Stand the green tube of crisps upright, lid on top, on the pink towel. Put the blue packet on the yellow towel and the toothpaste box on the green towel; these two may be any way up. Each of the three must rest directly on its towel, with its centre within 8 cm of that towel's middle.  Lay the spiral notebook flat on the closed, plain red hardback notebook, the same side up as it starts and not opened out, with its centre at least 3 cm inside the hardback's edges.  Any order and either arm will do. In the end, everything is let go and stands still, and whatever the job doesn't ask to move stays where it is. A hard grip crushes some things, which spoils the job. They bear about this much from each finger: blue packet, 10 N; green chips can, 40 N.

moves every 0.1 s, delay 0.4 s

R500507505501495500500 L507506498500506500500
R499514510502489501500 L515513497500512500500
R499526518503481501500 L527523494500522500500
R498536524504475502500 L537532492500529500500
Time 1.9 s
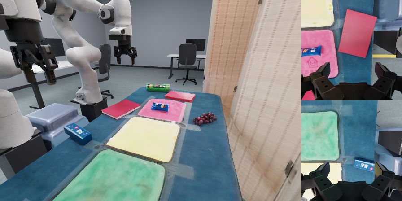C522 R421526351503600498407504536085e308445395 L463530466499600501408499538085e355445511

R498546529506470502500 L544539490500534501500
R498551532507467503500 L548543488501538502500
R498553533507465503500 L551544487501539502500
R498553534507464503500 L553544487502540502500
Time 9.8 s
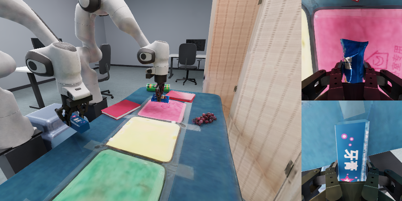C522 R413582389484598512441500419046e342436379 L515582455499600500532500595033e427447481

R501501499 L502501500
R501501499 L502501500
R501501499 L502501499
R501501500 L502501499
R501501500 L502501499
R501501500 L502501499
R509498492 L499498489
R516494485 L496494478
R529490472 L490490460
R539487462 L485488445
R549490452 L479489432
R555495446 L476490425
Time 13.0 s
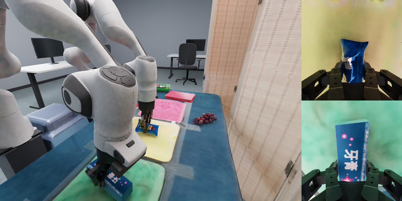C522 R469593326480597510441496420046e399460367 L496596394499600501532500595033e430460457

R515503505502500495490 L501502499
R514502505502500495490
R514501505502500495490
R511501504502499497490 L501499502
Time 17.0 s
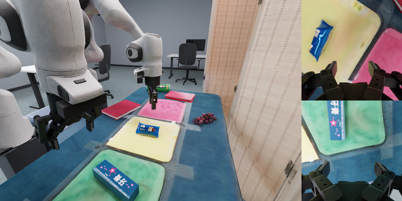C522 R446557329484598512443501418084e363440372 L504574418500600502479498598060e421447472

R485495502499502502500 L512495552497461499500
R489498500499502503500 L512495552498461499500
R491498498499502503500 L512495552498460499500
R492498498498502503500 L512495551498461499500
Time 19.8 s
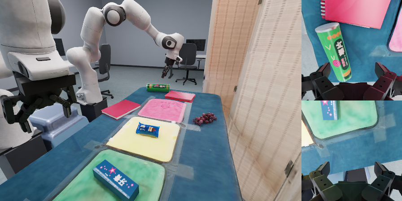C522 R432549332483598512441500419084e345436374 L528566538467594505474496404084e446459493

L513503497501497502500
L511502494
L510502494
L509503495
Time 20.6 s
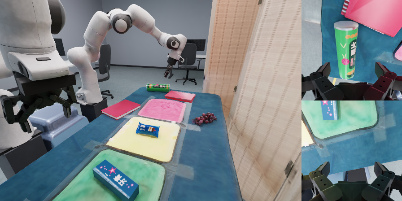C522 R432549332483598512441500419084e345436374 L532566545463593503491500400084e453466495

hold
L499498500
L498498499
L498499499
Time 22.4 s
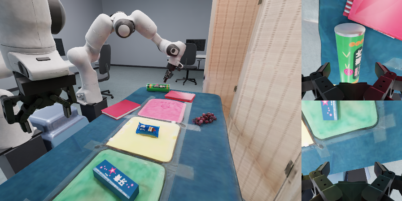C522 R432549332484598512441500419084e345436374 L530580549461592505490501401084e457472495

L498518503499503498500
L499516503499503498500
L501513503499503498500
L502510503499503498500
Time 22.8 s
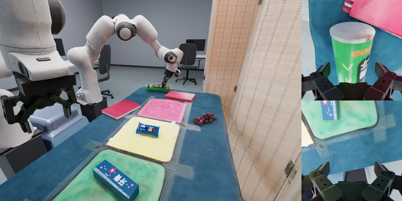C522 R432549332484598512441500419084e345436374 L526591550461592505490501401084e459475495

L503509503499503498473
L503508503499503498473
L503508503499503498476
L503508503499503498485
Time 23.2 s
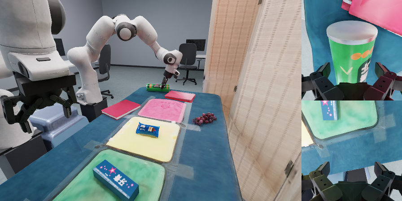C522 R432549332484598512441500419084e345436374 L524594550461592505490501401084e459475495

L502507502499502498494
L502509502
L502508502
L502508502
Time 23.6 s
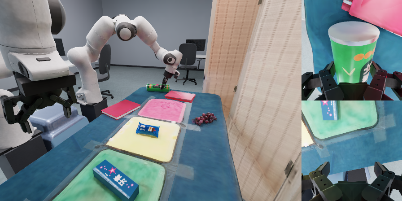C522 R432549332484598512441500419084e345436374 L525594551461592505489501401061e459475495

L502508502
L502508501
L502508501
L502508501
L502497501
L502486501
L501471501
L501457501
L499451501
L496449501
L494461501
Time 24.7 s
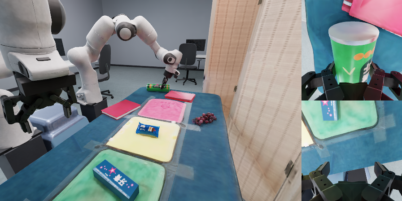C522 R432549332484598512441500419084e345436374 L525593551462592505488501401058e459475495

L493474501501502502500
L493485501501502503500
L492491501502502503500
L492493501502502503500
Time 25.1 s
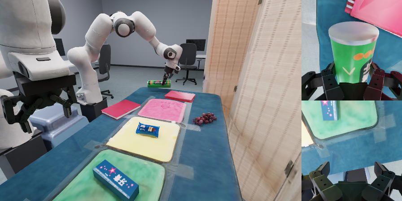C522 R432549332484598512441500419084e345436374 L527583551465594503489500401058e456470496

L492493501502502503500
L494492500501502503500
L496493500
L498494500
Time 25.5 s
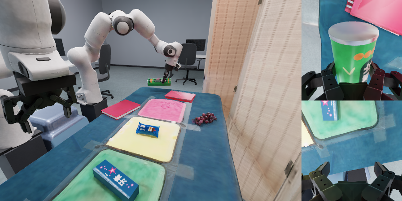C522 R432549332484598512441500419084e345436374 L527580551465594503489499401058e454468496

L499496500
hold
hold
hold
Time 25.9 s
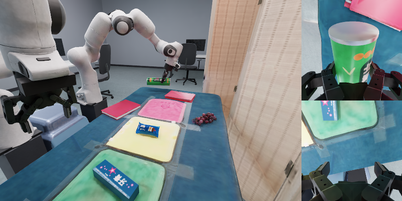C522 R432549332484598512441500419084e345436374 L525579551462593505487500401058e454468496

hold
hold
hold
hold
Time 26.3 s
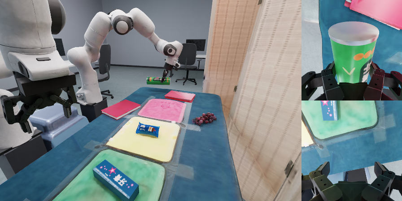C522 R432549332484598512441500419084e345436374 L525578551462593505487500401058e453467496

hold
L501496491497503496500
L501491482494505492500
L501483466488509486500
L501476453483512481500
L500472442479514477500
L497469437476516475500
L496469436475517474500
L495470437475517473500
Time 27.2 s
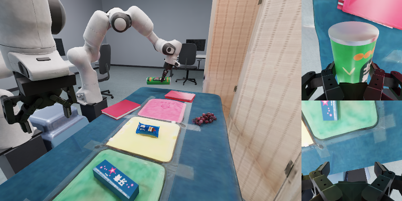C522 R432549332484598512441500419084e345436374 L526576547468595503480496402058e450463495

L495473440476516473500
L496474444476516473500
L497476444476516473500
L499476444477516473500
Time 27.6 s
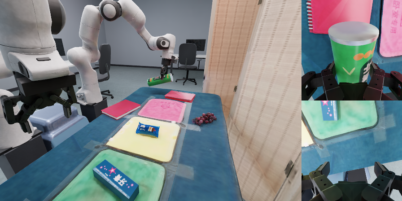C522 R432549332484598512441500419084e345436374 L526568530487598485460481410058e436451497

L500478440477515473500
L501479437478515473500
L502484437478515474500
L502487439478515474500
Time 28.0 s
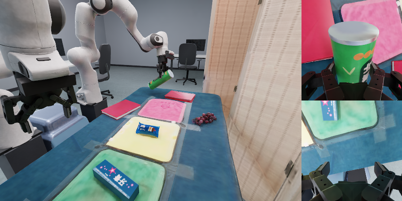C522 R432549332484598512441500419084e345436374 L525561511505592461438473426058e424444499

L502492442478515475500
L503494445477515475500
L505497447477515475500
L508500449477515475500
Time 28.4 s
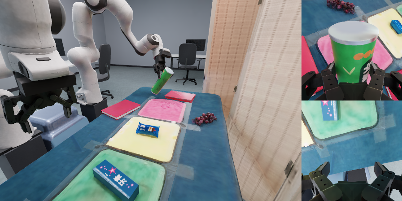C522 R432549332484598512441500419084e345436374 L524557490517577439419475446058e419441500

L510510459480513478500
L512518468483510482500
L515524483489505488500
L519526494493501493500
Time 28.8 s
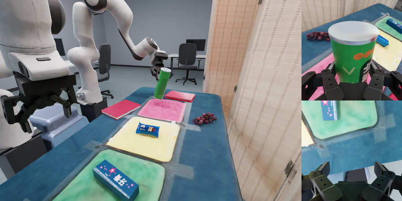C522 R432549332484598512441500419084e345436374 L521555470520556420406487468058e420442499

L521522501496498496500
L521517504496497497500
L520512504496497498500
L519509504496497498500
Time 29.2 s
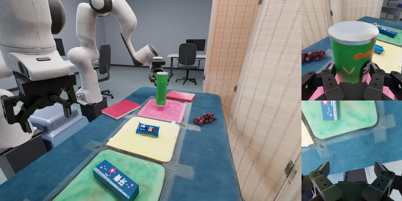C522 R432549332484598512441500419084e345436374 L518560459516541410402498481058e428446497

L518505503497497498500
L518502503497497498500
L518500503497497498500
L518499503497497498500
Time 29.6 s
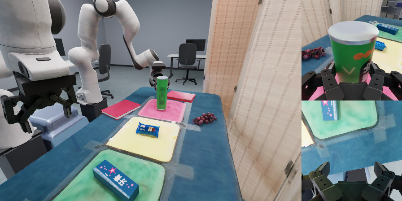C522 R432549332484598512441500419084e345436374 L519566459516540410402499482058e433449496

L517499503497497499500
L517500503497497499500
L514501503497497499500
L510502502
L505502501
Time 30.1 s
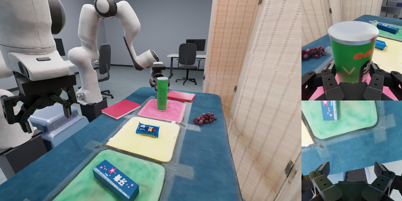C522 R432549332484598512441500419084e345436374 L520566459517540410402500482058e435450496

hold
hold
L499498499
L499497500
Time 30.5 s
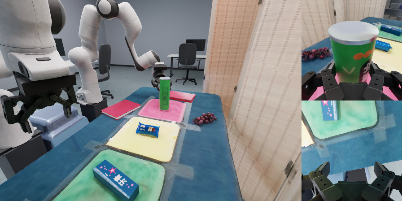C522 R432549332484598512441500419084e345436374 L523567460520538409402500479058e436451497

L498498500
L498498500
L498498500
L498498500
L498498500
L498498500
L498498500500500500527
L498498500500500500527
L498499500500500500525
L498500500500500500516
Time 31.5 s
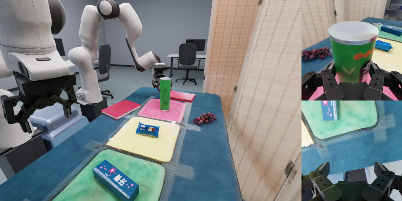C522 R432549332484598512441500419084e345436374 L524567460520537409402500479058e437452497

L497502501500500501508
L498503501
L498503501
L500502501
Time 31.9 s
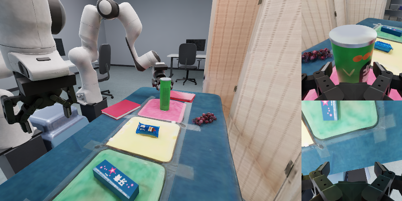C522 R432549332484598512441500419084e345436374 L524566460520537409402501479081e437451497

L500502501
hold
hold
hold
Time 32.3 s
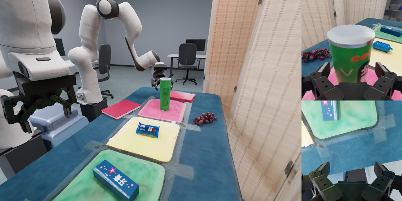C522 R432549332484598512441500419084e345436374 L523566459520537409402500479085e437451497

L499498508
L498495515
L495490528
L491485537
L493480546
L496478550
L502481542501495505500
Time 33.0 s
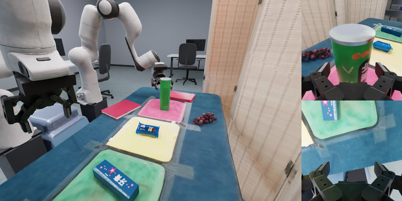C522 R432549332484598512441500419084e345436374 L523566462520537409402500478085e436451498

L508486533502489510500
L510492520502482516500
L510496512503476520500
L510498507503471522500
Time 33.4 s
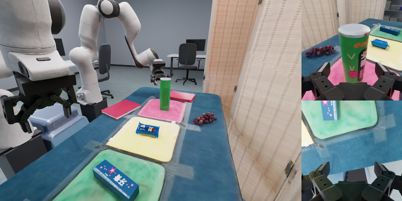C522 R432549332484598512441500419084e345436374 L522562475521536409403500477085e434450502

L509497504503469523500
L508497503502468523500
L508496503502468522500
L509497504502468522500
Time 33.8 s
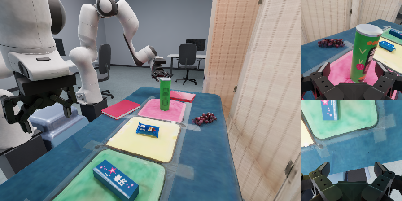C522 R432549332484598512441500419084e345436374 L526560484532541415409487460085e430447503

L510497504502468522500
L512498503502468523500
L514498503502468522500
L515499503502467522500
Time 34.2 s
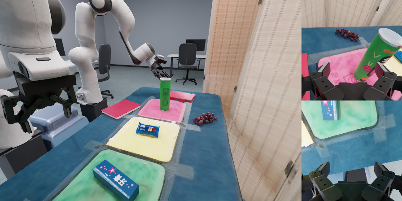C522 R432549332484598512441500419084e345436374 L529560487546552428431470434085e424444501

L517499504502467522500
L519499504502468522500
L522499505503468521500
L524500506503468521500
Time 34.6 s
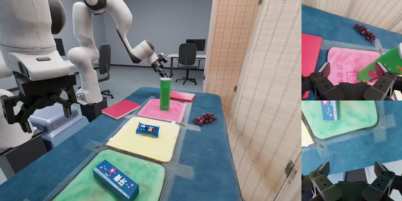C522 R432549332484598512441500419084e345436374 L532561489552565445463459416085e419442498

L523502505503471519500
L521504503503477515500
L522505505503475515500
L522505506503476515500
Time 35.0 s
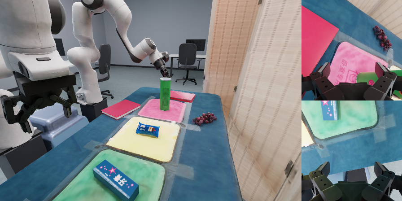C522 R432549332484598512441500419084e345436374 L536561491550578463502456410085e419442495

L521504506504478513500
L523503504504476514500
L523504503503474517500
L525504504504471519500
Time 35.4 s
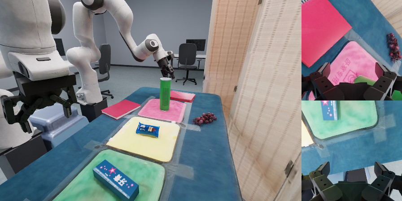C522 R432549332484598512441500419084e345436374 L539561493542587475531460413085e421443493

L527504505504469520500
L529504506505469520500
L529505506506470520500
L528505505507474517500
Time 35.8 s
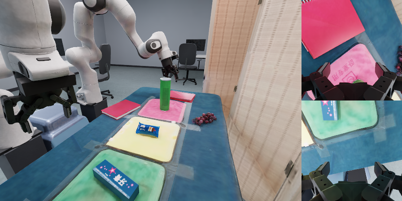C522 R432549332484598512441500419084e345436374 L542562495532594486557469424085e425444490

L527505505507478515500
L524505503507483512500
L521504503506486509500
L517503502505491506500
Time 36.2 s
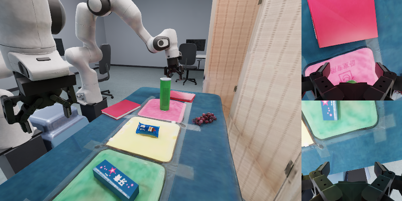C522 R432549332484598512441500419084e345436374 L545563496513599493582485445085e431449485

L514502502505495503500
L511501501504497501500
L510500501503498500500
L508500500503499500500
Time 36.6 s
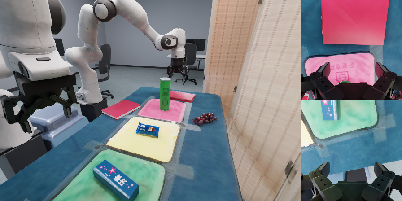C522 R432549332484598512441500419084e345436374 L549564497501600496592497460085e438455481

L508500500
L507500500
L505501500
L503501500
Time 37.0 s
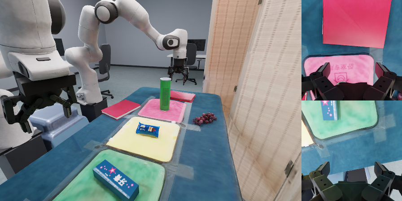C522 R432549332484598512441500419084e345436374 L550564498500600498593499463085e441457480

hold
hold
hold
L498499500
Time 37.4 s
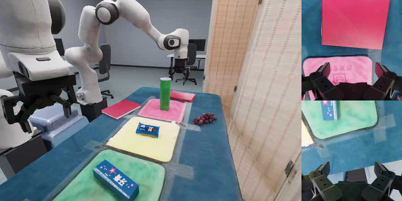C522 R432549332484598512441500419084e345436374 L552564498500600500593500463085e442458480

L498499500
L498499500
L498499500
L498499500
L498499500
L497510498500501500500
L497521496500502500500
L495540493500504500500
L496557490500506499500
L498568489499507499500
L499573489498508498500
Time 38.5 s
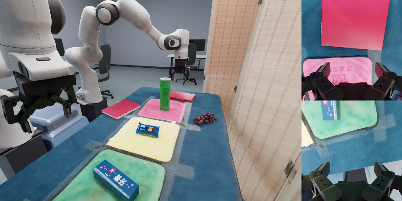C522 R432549332484598512441500419084e345436374 L552565498499600500593501463085e442458479

L501566493498506498500
L503556496498504498500
L505543498498503497500
L507533498497502497500
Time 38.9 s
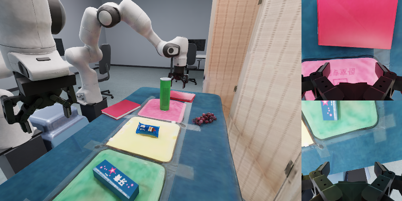C522 R432549332484598512441500419084e345436374 L549578495498600502591503459085e445462477

L508525498497502497500
L508520499497501497500
L509517499497501497500
L509515498497501497500
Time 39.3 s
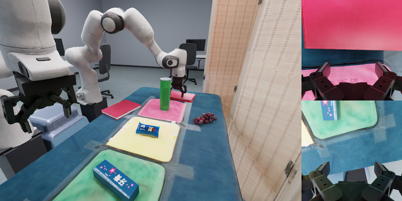C522 R432549332484598512441500419084e345436374 L548594494497600503590504456085e450468475

L511513501497501497500
L513510504498501497500
L515509510498502497500
L517508516498502497500
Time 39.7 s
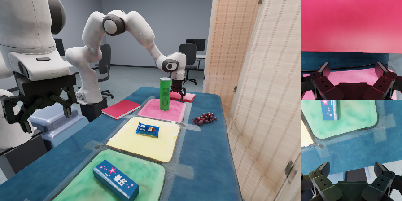C522 R432549332484598512441500419084e345436374 L547599494497600502590504456085e452471475

L518508524497503497500
L518508530497504497500
L518508533497504498500
L518507534497504498500
